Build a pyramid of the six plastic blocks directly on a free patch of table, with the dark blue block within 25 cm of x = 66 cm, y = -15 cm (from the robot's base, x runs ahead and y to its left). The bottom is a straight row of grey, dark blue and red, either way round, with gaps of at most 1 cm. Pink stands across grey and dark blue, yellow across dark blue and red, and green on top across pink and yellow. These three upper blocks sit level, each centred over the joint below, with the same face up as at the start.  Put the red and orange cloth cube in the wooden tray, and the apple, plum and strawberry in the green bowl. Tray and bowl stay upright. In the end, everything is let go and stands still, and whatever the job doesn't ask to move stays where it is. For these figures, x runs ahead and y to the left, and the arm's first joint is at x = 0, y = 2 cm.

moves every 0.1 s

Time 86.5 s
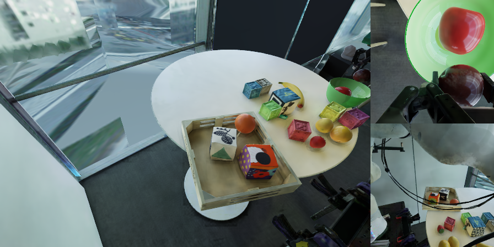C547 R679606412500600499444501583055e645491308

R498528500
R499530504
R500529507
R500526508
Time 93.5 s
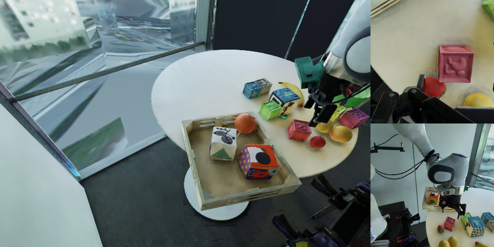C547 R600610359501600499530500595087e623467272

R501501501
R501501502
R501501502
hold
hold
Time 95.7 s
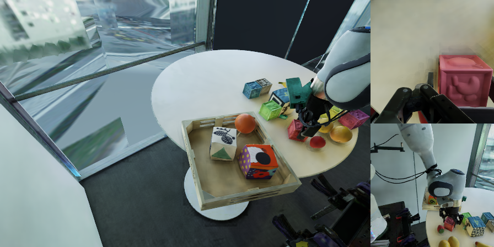C547 R600627359500600500530500595062e620474286

R501502502500500500460
R500502501500500500460
R500495500500500500460
R500487500500500500460
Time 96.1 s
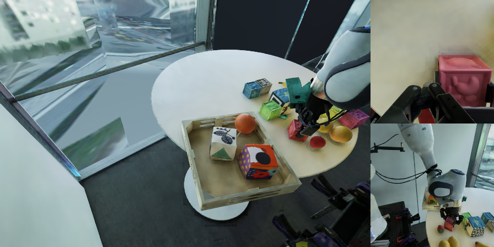C547 R600627360500600500530500595050e620474286

R499470503500498500460
R497453504499497500490
R491439511499489500490
R485431518499482500490
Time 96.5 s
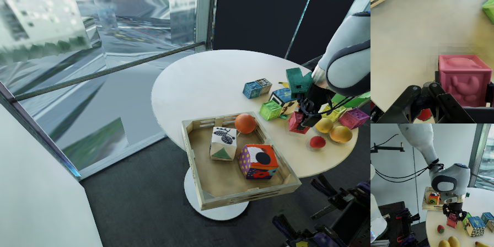C547 R599618364500600500526500597050e621472282

R479428523499476500490
R476429526499473500490
R483450517499480500490
R491470507498487500490
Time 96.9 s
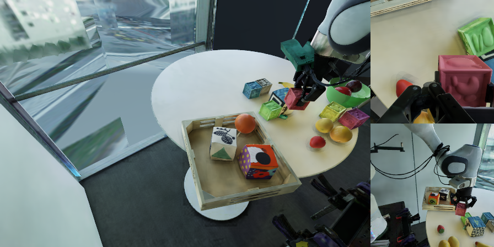C547 R592600373500600502506498600050e622469276

R498488497498493500490
R501496493497495500490
R501497492498496500490
R500497492498497500490
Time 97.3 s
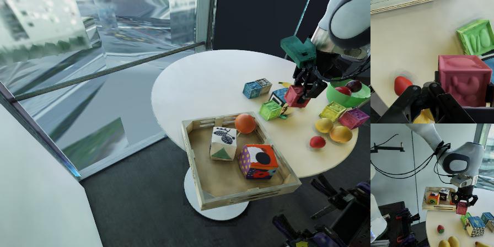C547 R592599373500600501502499600050e622469276

R499496494
R499496495
R500496497
R500496498
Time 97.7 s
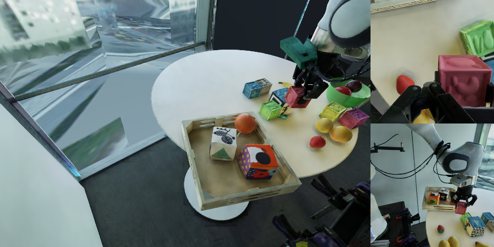C547 R592598372501600500500500600050e622469276

R500497498
R500498498
R499500498
R499501498
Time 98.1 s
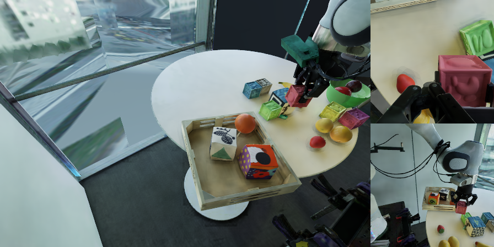C547 R592597372501600500500500600050e622468275

R499502498
hold
hold
hold
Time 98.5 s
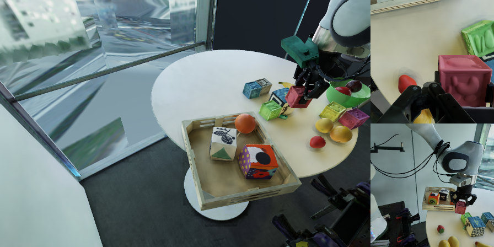C547 R592598371500600499501501600050e622468275

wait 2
R498499504e499501503
R493499513500498500490e497504510
R485499526500495500490e493509520
R476500541500493500490e489516533
R468504555499491500490e484525547
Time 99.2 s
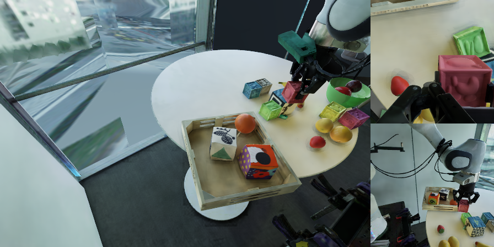C547 R589595377499600501496499600050e621470278

R461509565498490499490e479534559
R456515572498488499490e475543566
R452521574498487498490e472551569
R452526573498487498490e470557568
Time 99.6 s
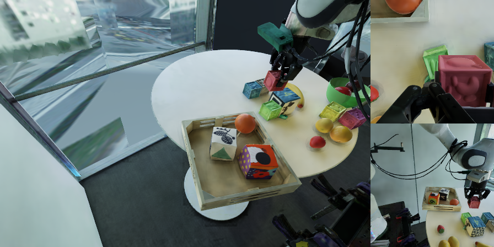C547 R577595394497600501485498599050e617478291

R454529570498487497490e470562564
R458530564498488496490e470564558
R464530557499489496490e472563551
R470529549499490496490e475559542
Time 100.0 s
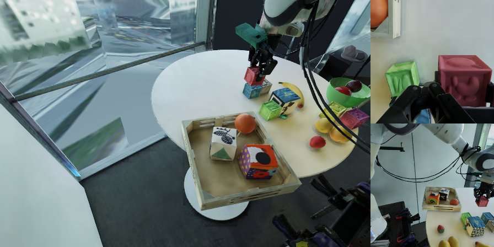C547 R564601409496600500473499596050e611491304

R477526539500492495490e479552534
R485521529500494495490e483541525
R492516520500497495490e487530517
R496512513500498496490
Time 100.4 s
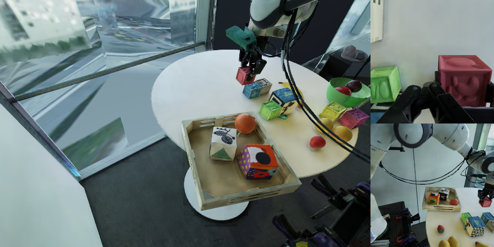C547 R559604415497600499469499595050e607499310

R499510509500499496490
R500509506500499496490
R501510505500499495490
R501510504500499495490
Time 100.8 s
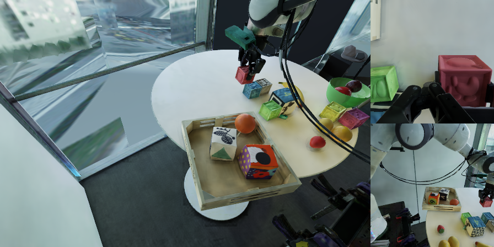C547 R559605416498600499468500595050e607501311

R501510504500499496490
R500508504
R501504503
R501500502
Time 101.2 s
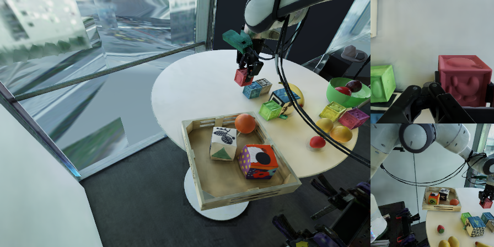C547 R559607417500600499466501594050e606503312

R502498500
R501497499
R501498498
R501499498
